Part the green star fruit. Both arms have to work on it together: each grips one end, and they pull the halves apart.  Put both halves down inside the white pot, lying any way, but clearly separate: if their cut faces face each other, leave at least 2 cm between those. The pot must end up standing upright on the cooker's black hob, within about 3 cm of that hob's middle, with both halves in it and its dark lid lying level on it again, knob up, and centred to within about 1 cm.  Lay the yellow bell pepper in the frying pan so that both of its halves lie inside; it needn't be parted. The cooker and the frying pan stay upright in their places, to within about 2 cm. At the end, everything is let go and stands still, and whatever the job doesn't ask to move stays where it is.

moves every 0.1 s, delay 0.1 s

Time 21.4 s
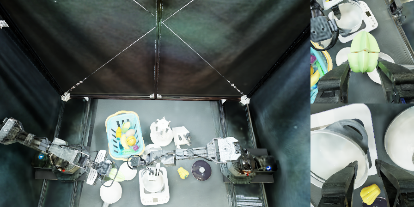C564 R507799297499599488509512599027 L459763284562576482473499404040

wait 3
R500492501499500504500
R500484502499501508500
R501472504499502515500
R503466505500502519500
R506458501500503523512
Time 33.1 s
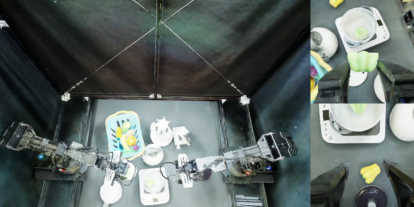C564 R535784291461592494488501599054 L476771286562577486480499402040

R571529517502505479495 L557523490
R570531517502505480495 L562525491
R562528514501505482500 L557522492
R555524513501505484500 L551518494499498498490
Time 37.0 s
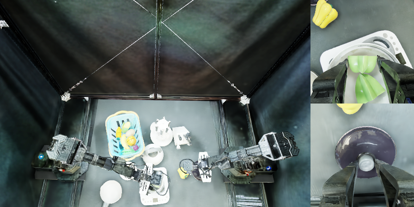C564 R573809300499600500499500600026 L512801278564576487481498402049

R500500500500500500487 L498502500
R500500500500500500487 L499500500
hold
hold
hold
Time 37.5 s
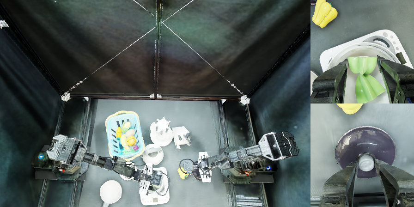C564 R573809300499600500499500600026 L512801279563576487481499402049

hold
hold
hold
hold
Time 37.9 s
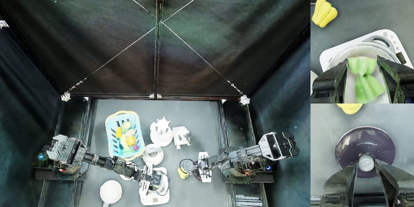C564 R573809300499600500499500600026 L512801279563576487481499402049

R500489500 L497489501
R500477500 L493479502
R492460499 L488464503
R482448497 L484457504
R466450492500500503490 L472459507500499498500
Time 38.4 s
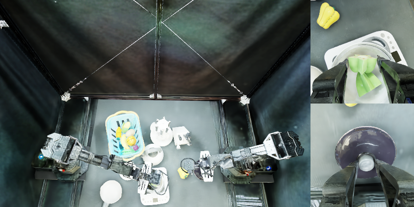C564 R574801300502600500498500600026 L510794279563577487481499402049

R454456489500500503490 L462463511500498497500
R445465486 L450466515500497497500
R442470486 L442467517500496497500
R440473485 L437469517500496497500
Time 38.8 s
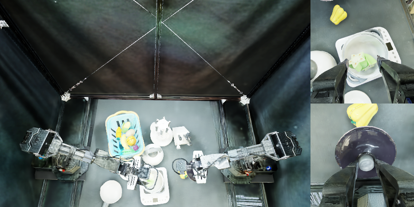C564 R560788296501600500498500600026 L497779284566574489485498401049

R440473485 L436471516500497497500
R439476485 L436475519500497497500
R439478484 L436479521501496498500
R438484484500500503490 L437485524501496498500
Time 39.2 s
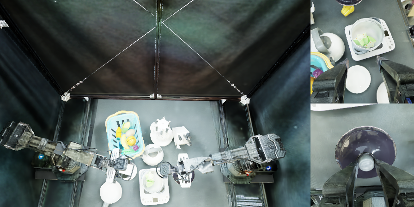C564 R541782291502600500498500600026 L475766291571569492491498400049

R437488484499500503490 L437490525501496498500
R440492485499500503490 L445496525500496499500
R445495487500501503490 L453501523500496500500
R457494489500501504490 L466505519500497502500
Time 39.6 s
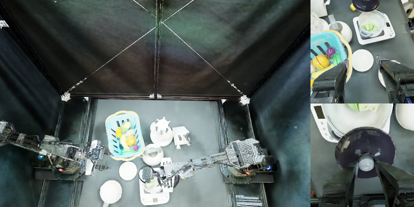C564 R523781287502600500498500600026 L456759298575565494494498400049

R467493491500500504490 L476506513500498502500
R480490495499500504490 L488508508500498503500
R488488498499500504490 L495508503501499503500
R492487500500501504490 L499509500501500503500
